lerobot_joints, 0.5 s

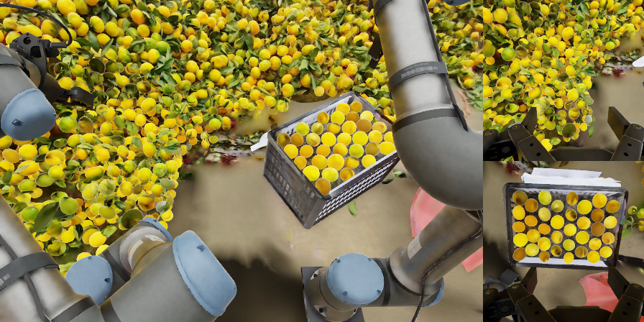R joints -90 -99 -65 -107 90 -35, 538 -456 621, -1 0 -100, 56 -83 -1, 87. L joints -45 -55 -111 -84 70 40, 378 377 601, 47 -2 -88, 0 -100 2, 87. Camera -154 -26 1125, 57 -3 -82, -2 -100 2
{"right_j1.pos": -90.3, "right_j2.pos": -98.9, "right_j3.pos": -64.7, "right_j4.pos": -107.1, "right_j5.pos": 90.3, "right_j6.pos": -35.2, "right_grip.pos": 100, "left_j1.pos": -45.5, "left_j2.pos": -54.6, "left_j3.pos": -111.0, "left_j4.pos": -84.4, "left_j5.pos": 70.0, "left_j6.pos": 39.8, "left_grip.pos": 100}

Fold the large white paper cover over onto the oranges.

{"right_j1.pos": -89.9, "right_j2.pos": -98.3, "right_j3.pos": -63.6, "right_j4.pos": -108.6, "right_j5.pos": 90.3, "right_j6.pos": -31.8, "right_grip.pos": 100, "left_j1.pos": -46.0, "left_j2.pos": -55.7, "left_j3.pos": -111.1, "left_j4.pos": -85.6, "left_j5.pos": 68.1, "left_j6.pos": 40.2, "left_grip.pos": 100}
